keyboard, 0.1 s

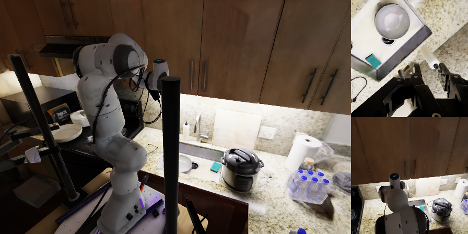R -54 484 1064, 11 94 34, -45 -26 86, 30. Camera 1182, 0 48 88, 100 0 0

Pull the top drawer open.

> a9 f8 k1 q2 l1
